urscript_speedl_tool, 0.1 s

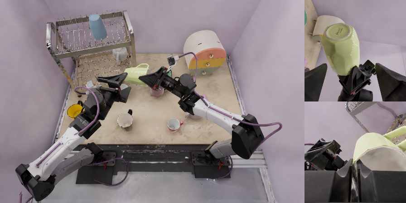R -39 602 460, -85 -18 50, 24 70 67, 6. L -115 611 439, 30 9 95, -7 -99 11, 88. Camera 954, 1 87 49, 100 -1 0

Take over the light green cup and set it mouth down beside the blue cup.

speedl(in_tool([0.000, 0.000, 0.000, 0.00, 0.00, 0.00]), a=5) # right
rq_move(255) # right
speedl(in_tool([0.006, -0.070, 0.149, 0.17, 0.05, 0.05]), a=5) # left
rq_move(0) # left
